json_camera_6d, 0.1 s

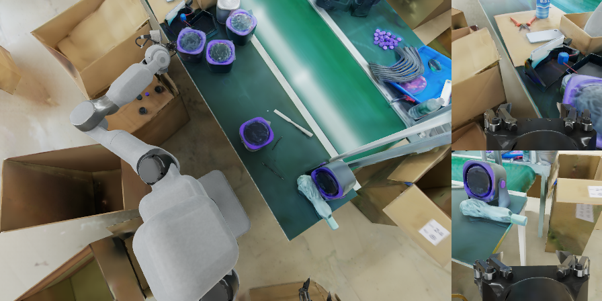R 356 513 879, 48 -48 73, 79 60 -13, 88. L -301 -543 1164, -9 -59 80, 99 -12 2, 75. Camera 1133, 0 -22 -97
{"right": {"position": [0.356, 0.513, 0.879], "rotation": [0.375, -0.638, -0.672, 0.791, 0.599, -0.127], "gripper": 0.088}, "left": {"position": [-0.301, -0.543, 1.164], "rotation": [-0.085, -0.800, -0.593, 0.992, -0.122, 0.023], "gripper": 0.075}}

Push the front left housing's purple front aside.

{"right": {"position": [0.356, 0.513, 0.879], "rotation": [0.375, -0.638, -0.672, 0.791, 0.599, -0.127], "gripper": 0.088}, "left": {"position": [-0.250, -0.584, 1.159], "rotation": [-0.048, -0.818, -0.573, 0.997, -0.070, 0.016], "gripper": 0.076}}
